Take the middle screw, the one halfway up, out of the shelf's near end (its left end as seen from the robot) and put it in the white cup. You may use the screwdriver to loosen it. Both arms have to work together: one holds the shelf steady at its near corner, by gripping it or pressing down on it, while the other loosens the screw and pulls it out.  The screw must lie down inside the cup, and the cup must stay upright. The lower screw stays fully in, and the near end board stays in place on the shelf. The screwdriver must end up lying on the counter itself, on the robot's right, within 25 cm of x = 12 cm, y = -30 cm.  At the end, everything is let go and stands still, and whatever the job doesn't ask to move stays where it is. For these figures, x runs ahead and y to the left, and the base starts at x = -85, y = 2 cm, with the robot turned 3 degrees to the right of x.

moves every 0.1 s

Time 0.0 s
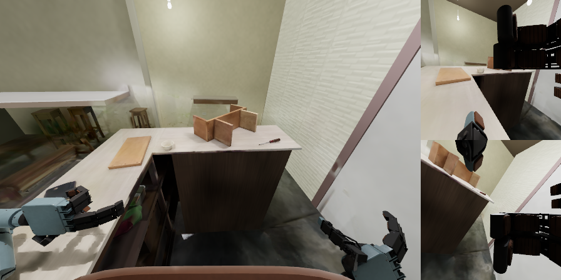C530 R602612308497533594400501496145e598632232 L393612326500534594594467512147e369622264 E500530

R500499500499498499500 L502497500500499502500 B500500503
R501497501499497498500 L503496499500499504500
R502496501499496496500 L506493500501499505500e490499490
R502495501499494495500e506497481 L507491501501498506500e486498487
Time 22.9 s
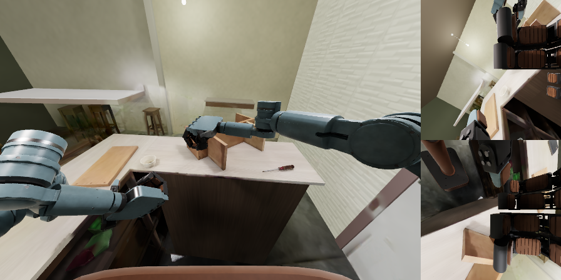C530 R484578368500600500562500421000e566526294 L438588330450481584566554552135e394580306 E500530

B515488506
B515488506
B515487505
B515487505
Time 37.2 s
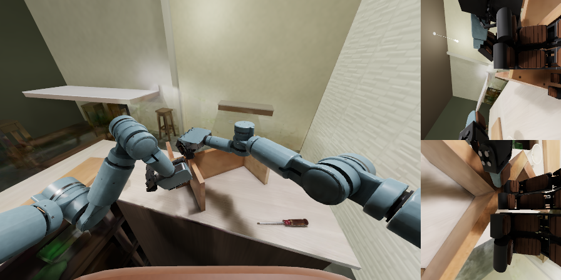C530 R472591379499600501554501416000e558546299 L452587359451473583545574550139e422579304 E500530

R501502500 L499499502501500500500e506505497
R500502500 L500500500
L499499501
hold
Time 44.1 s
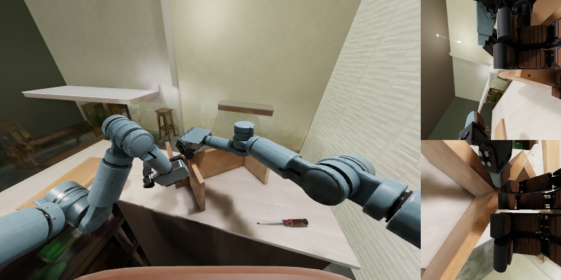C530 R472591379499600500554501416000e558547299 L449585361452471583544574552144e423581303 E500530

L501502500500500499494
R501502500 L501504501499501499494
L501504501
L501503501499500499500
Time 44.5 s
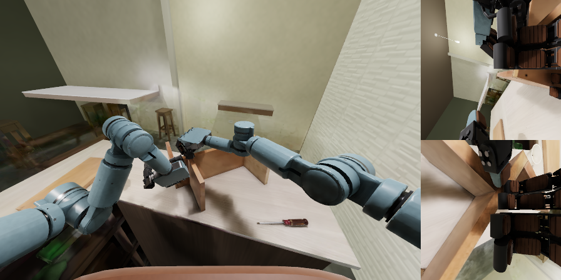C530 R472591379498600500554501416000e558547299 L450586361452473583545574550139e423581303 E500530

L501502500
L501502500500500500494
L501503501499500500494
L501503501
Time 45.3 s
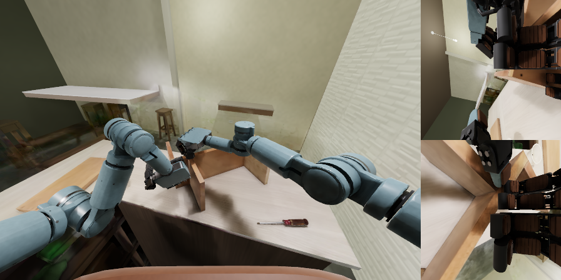C530 R472591379499600501553501415000e558546299 L450588361452475584546575548131e424583302 E500530

L501501500499500500494
L501502501499500500494
L501502501
R500502500 L501502500
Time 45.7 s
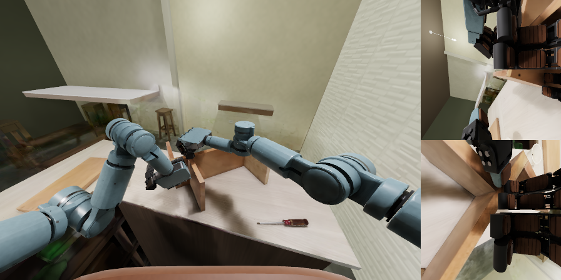C530 R472591379498600500553501415000e558546299 L450589361451476584546575547125e424583302 E500530

L501502500499500499500
R500502500 L500502501
L500502501
R501502500
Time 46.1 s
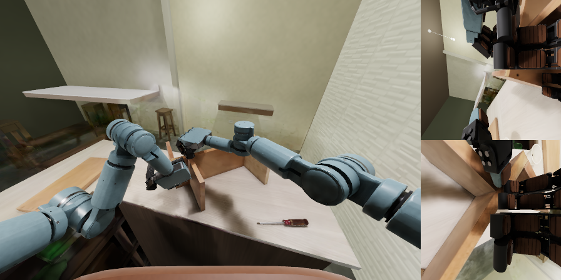C530 R472591379498600500553501415000e558547299 L451590361451478584546575547124e425583301 E500530

R501502500
R501502499
hold
hold
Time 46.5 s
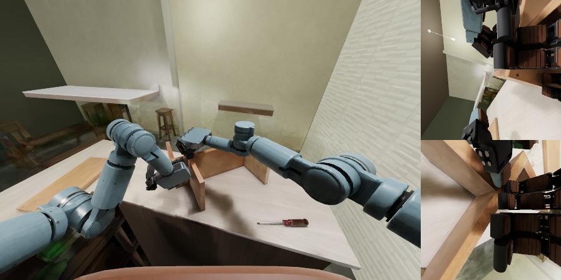C530 R472591379499600501553501415000e558546299 L451590361451478584546575547124e425583301 E500530

hold
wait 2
L501501500499500500495
L501503500498500500495
L501503500498500500500
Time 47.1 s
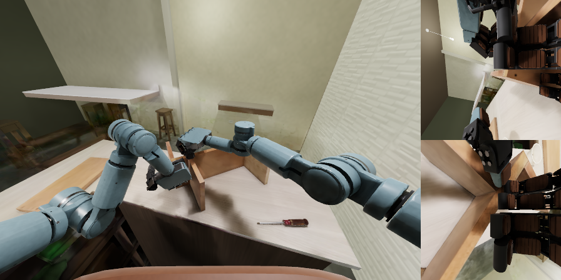C530 R472591379499600501553501415000e558546299 L451591362451479585547576545119e425583301 E500530

L501503500498500499500
hold
L501502500499500500494
L501502501499500500494
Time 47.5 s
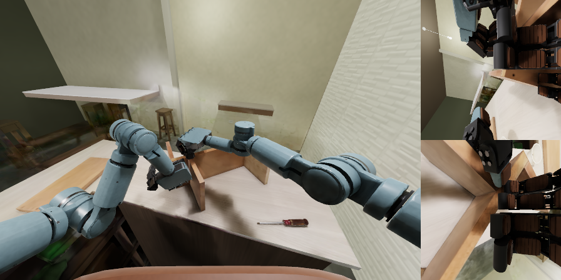C530 R472591379499600501553501415000e558546299 L451592362451481585547577544114e425583301 E500530

L501502501
L501502500
L501502500499500499500
L500502500
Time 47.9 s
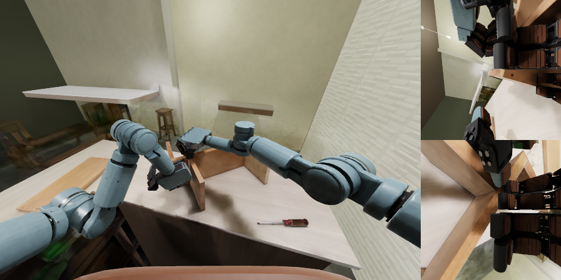C530 R472591379499600501553501415000e558546299 L451593362451482585547577543112e425583301 E500530

L500502500499500500494
L501502500499500500494
L501502500
L501502501499500500500
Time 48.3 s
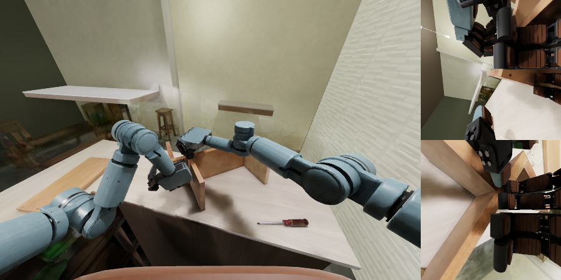C530 R472591379499600501553501415000e558546299 L452594362451484586548577542106e426583301 E500530

L501502501
L500502500499500499500e505502498
Le505502498
hold
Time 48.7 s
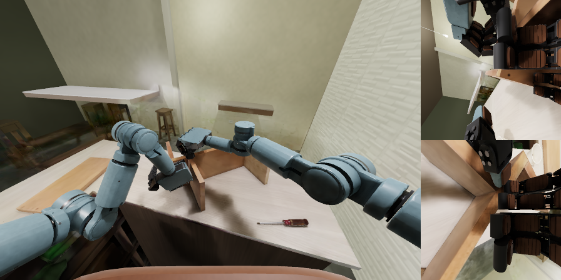C530 R472591379499600501553501415000e558546299 L452594362451485586548577541105e427584301 E500530

hold
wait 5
L501501501500500500496
L501502501
L501503501499500500500
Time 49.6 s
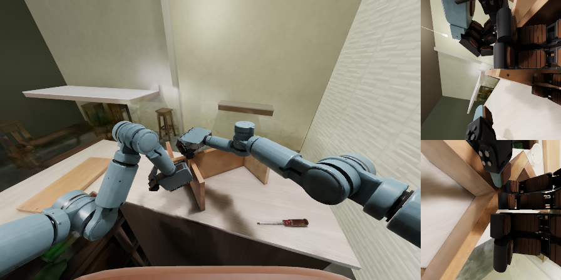C530 R472591379499600501553501415000e558546299 L452595362451485586548578541101e427584301 E500530

L501502501
L500501501498501499496
L500502501
L500502502498500499500
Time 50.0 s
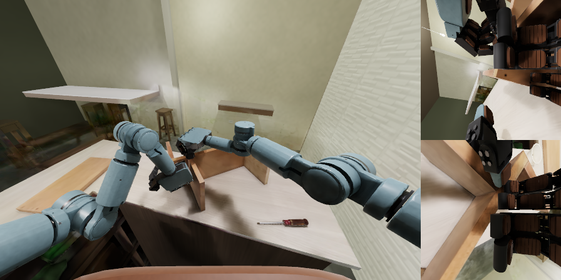C530 R472591379499600501553501415000e558546299 L452596363451488587549578538095e427583301 E500530

L500502502497501499500
L500501501
L500501501499500499500
L500501502498500499500
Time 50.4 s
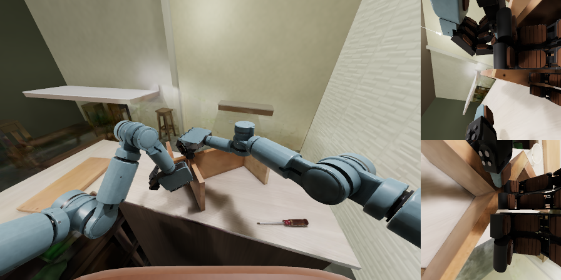C530 R472591379499600501553501415000e558546299 L452597363452492587551579535094e427583301 E500530

L499501502498501499500
L499501501498501499500
L500502502497500499500
L500502502497500499500
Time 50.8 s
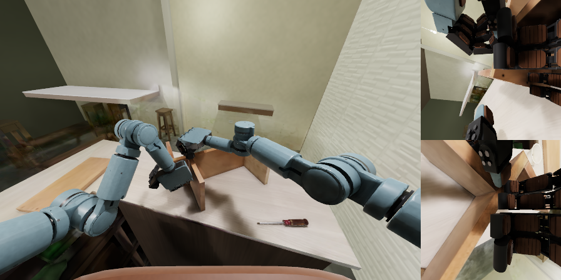C530 R472591379499600501553501415000e558546299 L452598364453496588552579531092e427581302 E500530

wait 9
L500500499
hold
L500500499
hold
hold
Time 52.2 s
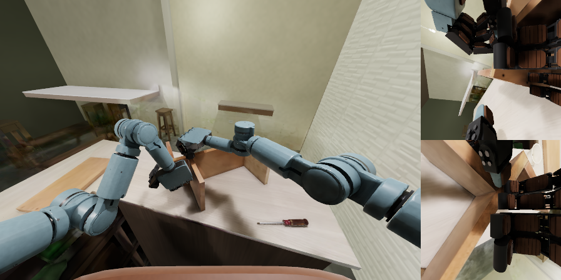C530 R472591379499600501553501415000e558546299 L452598364453497588552579531093e427581302 E500530

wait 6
L500500499500501500500
L501499498
hold
hold
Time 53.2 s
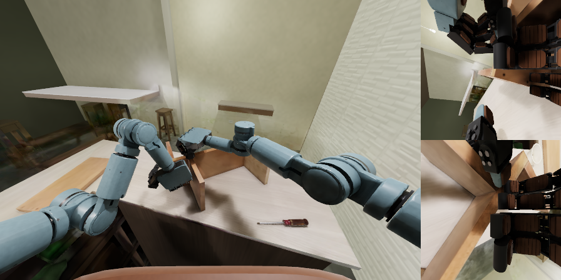C530 R472591379499600501553501415000e558546299 L452597364453497588552579531094e427581302 E500530

hold
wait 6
L500499498504500501500
L500497496508499503500
L500497497507500503510
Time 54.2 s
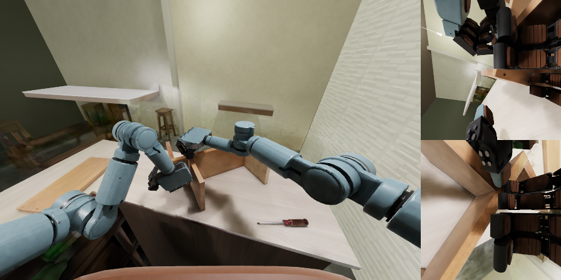C530 R472591379499600501553501415000e558546299 L452596362453489587550578537096e426583301 E500530

L501496498505501502510
L499495499504500502511
L499495499504501501508
L500497500
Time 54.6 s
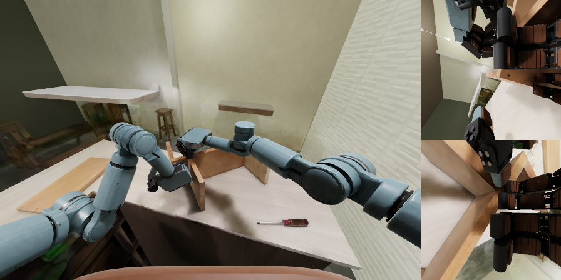C530 R472591379499600501553501415000e558546299 L452594362454483587549577541107e426585300 E500530

hold
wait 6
L500501500
L499502501499500500500
hold
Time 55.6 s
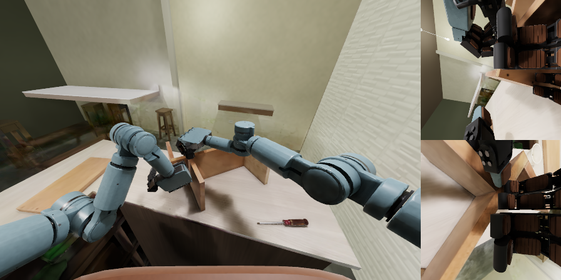C530 R472591379499600501553501415000e558546299 L452595362454483587549577541107e426585300 E500530

L500501501499500500496
L500502501
L500502501
hold
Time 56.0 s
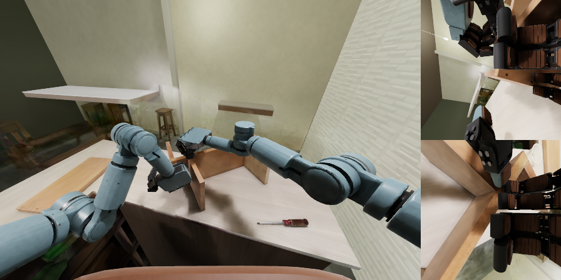C530 R472591379499600501553501415000e558546299 L452596362454484587549577540105e426585300 E500530

hold
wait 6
L499498502
L499497503499500500500
L500498502
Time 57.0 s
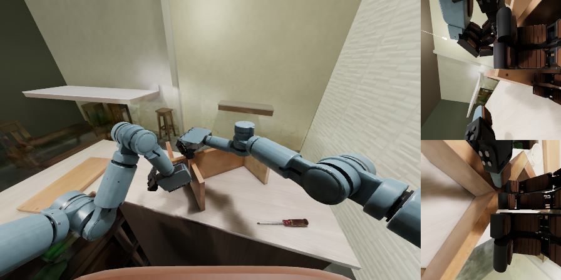C530 R472591379499600501553501415000e558546299 L452596363454485588549578539105e425584301 E500530

hold
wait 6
L500499500
L500498499501500499500
L500497499
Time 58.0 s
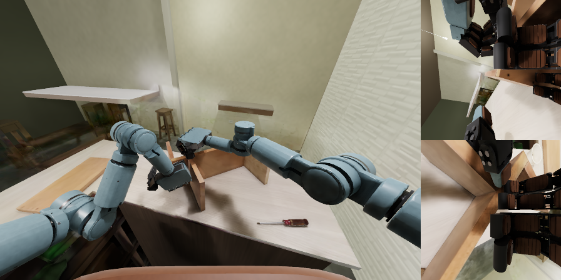C530 R472591379499600501553501415000e558546299 L452595363454485587549577540106e426584301 E500530

L500498499
hold
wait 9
L500500500499500501500
L500501500
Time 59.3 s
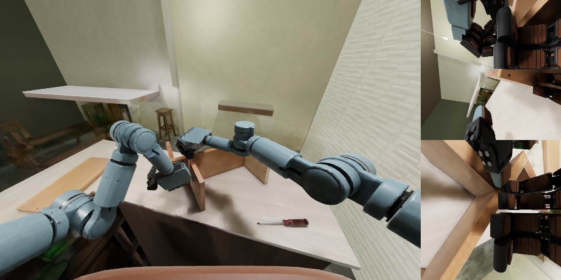C530 R472591379499600501553501415000e558546299 L452594363454485587549578539106e426584301 E500530

L500501501499501499496
L500501501498501499500
hold
hold
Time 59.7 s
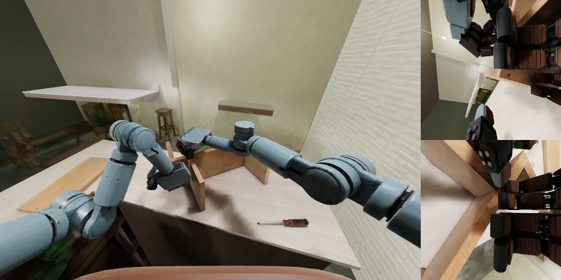C530 R472591379499600501553501415000e558546299 L451595363454487588550578538099e426583301 E500530

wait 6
L500500499
L500501499
L501502499
L501501498
hold
hold
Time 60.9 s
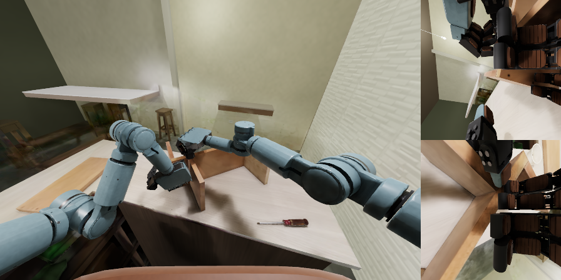C530 R472591379499600501553501415000e558546299 L452595363454487588550578538099e426583301 E500530

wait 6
L500501500499500500500
L501502499
L501502499
L501502499
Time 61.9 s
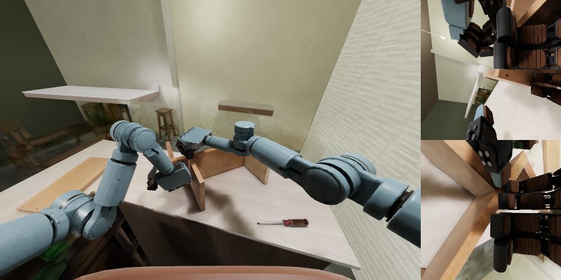C530 R472591379499600501553501415000e558546299 L452595362454487588550578537099e426584301 E500530

L501502499
hold
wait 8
L500499500501500500505
L500498500502499501505
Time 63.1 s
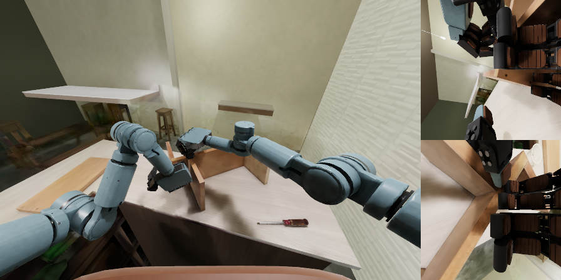C530 R472591379499600501553501415000e558546299 L452595362454487588550578538100e426584301 E500530

L500498501502499501505
L500498501
L499498501501500500506
L500497501502500500505
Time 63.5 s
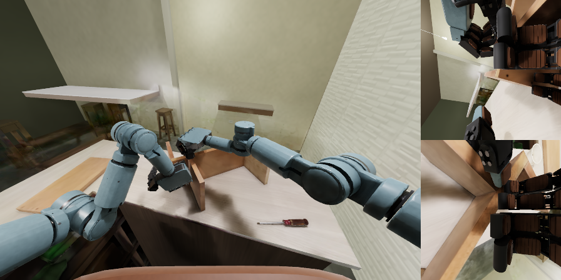C530 R472591379499600501553501415000e558546299 L452595362454485587549577540104e426584301 E500530

hold
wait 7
L499500500
L498500501
L498501501
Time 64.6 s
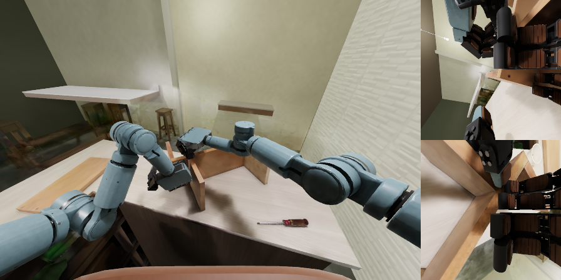C530 R472591379499600501553501415000e558546299 L452594362454484587549577540105e426584301 E500530

L498501500
L498500500
hold
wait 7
L499501500500499501500
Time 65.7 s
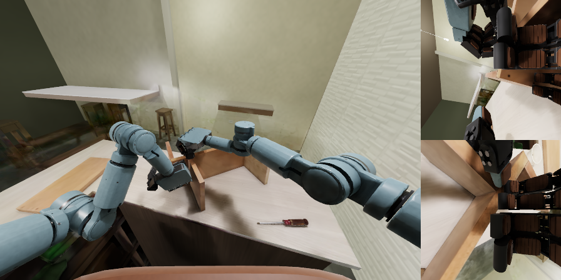C530 R472591379499600501553501415000e558546299 L452594362454484588550577540105e425584301 E500530

L499502500
L499502500
L499502501499499500500
L499502501
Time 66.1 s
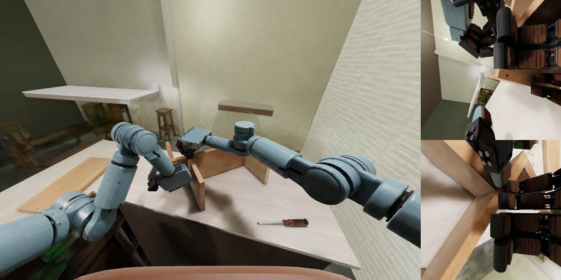C530 R472591379499600501553501415000e558546299 L452595362454484587549578540104e426584300 E500530

hold
L499502499499500500496
L499503499
hold
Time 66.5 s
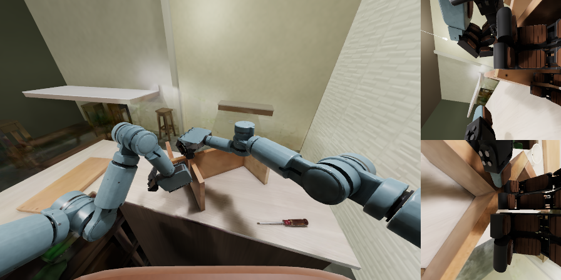C530 R472591379499600501553501415000e558546299 L452596362454484587549578540101e426585300 E500530

hold
hold
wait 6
L501497498500500499505
L503495496501500499505
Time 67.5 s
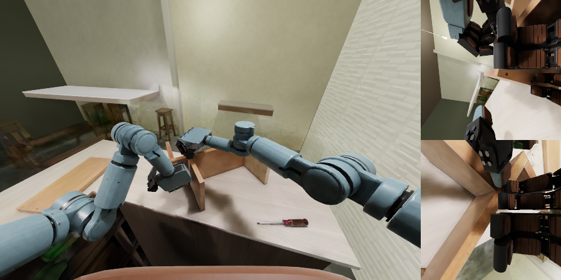C530 R472591379499600501553501415000e558546299 L452595362453485587549578540103e426584301 E500530

L502492497503499500515
L499489498504499501514
L498487498505499502518
L498487498505498502514
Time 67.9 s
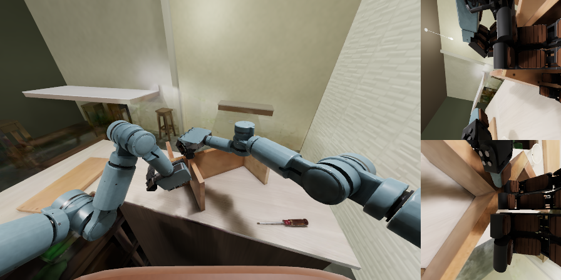C530 R472591379499600501553501415000e558546299 L451591361451479585547576546125e426584301 E500530

L498486499505498502518
L498485499505499502514
L499493499
L500500500500500500496
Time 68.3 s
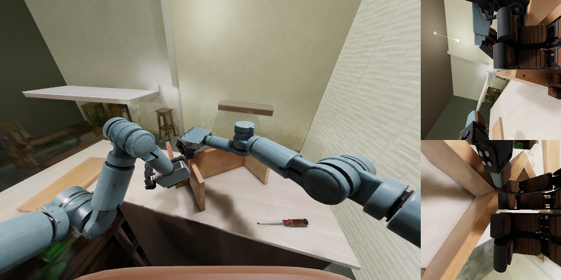C530 R472591379499600501553501415000e558546299 L450586361451473583544574550139e426582301 E500530

L500502501
L500503501499500499500
L501503500
L501502500
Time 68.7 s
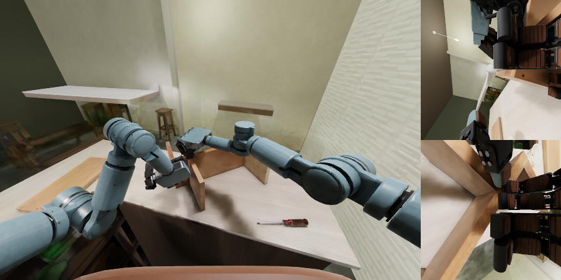C530 R472591379499600501553501415000e558546299 L450587361450474583545574550137e426583301 E500530

L500502500
L500503500499501500500
L500503500
L500502501
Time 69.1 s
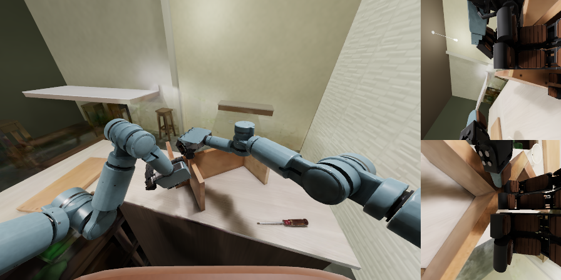C530 R472591379499600501553501415000e558546299 L451588361451475583545575549137e426583301 E500530

L501502501499500499500
L501503500
hold
hold
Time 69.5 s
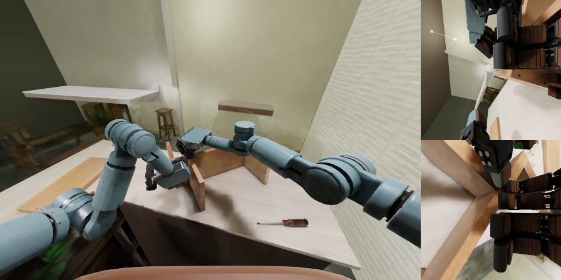C530 R472591379499600501553501415000e558546299 L451589361451476584546575548137e426583301 E500530

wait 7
L499498500
L498496500500500501500
L499497501
L499499502
L499500502
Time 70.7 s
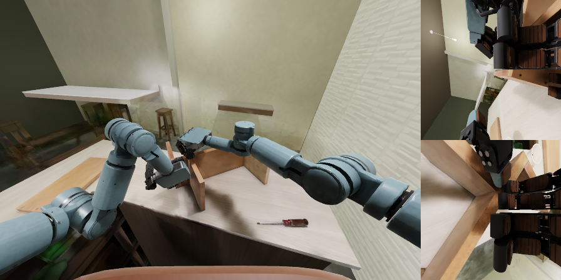C530 R472591379499600501553501415000e558546299 L450588361451476584545575548137e426583301 E500530

L499500502
L499500502
hold
hold
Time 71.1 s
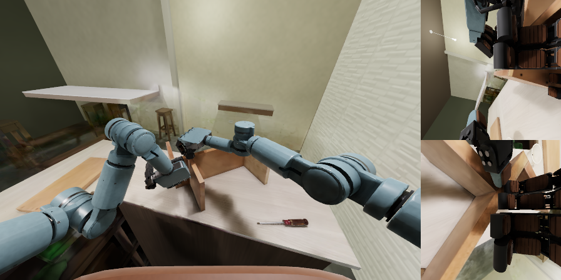C530 R472591379499600501553501415000e558546299 L450588362451476584545575548137e426583301 E500530

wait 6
L502499500
L502498500
L501499500
hold
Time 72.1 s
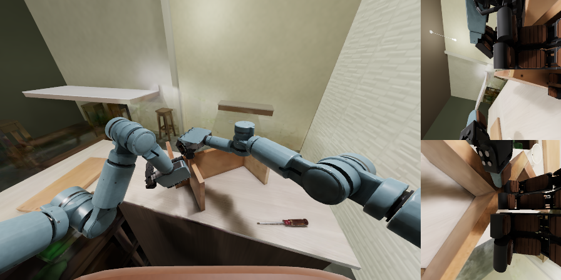C530 R472591379499600501553501415000e558546299 L450588362451476584545575548137e426582301 E500530

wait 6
L500500501
L500500503
L500500503
hold
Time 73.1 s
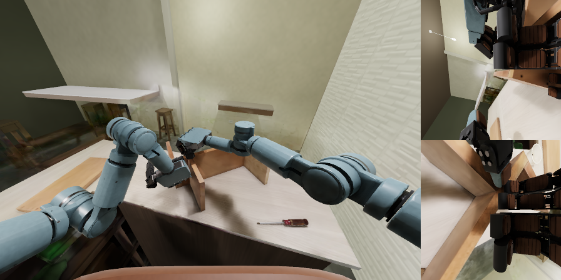C530 R472591379499600501553501415000e558546299 L450588362451476584545575548136e426582301 E500530

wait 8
L499499500
L498499499
hold
L498500499
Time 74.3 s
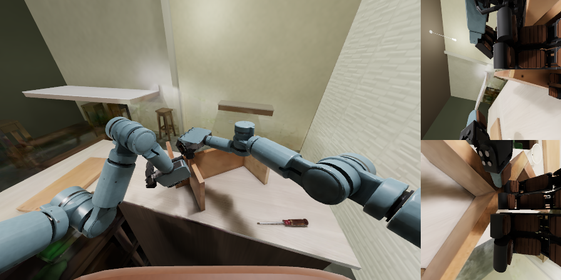C530 R472591379499600501553501415000e558546299 L450588362451476584545575548137e426582301 E500530

hold
hold
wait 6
L501502500499501500495
L501503500499501500495
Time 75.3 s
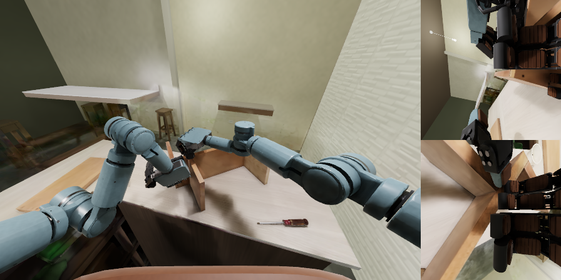C530 R472591379499600501553501415000e558546299 L450588362452476584546575547132e426582301 E500530

hold
L501501500
L501502500499500500500
L501502500
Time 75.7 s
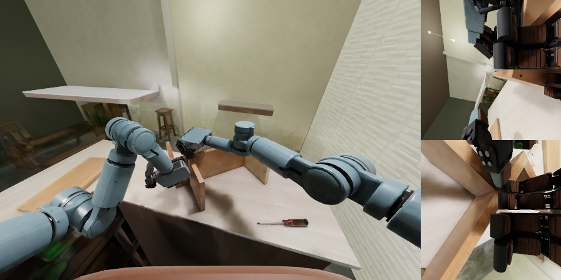C530 R472591379499600501553501415000e558546299 L450589362452477585546576546130e426582301 E500530

L500502500499500499496
L500503500
L501503500
L501502500
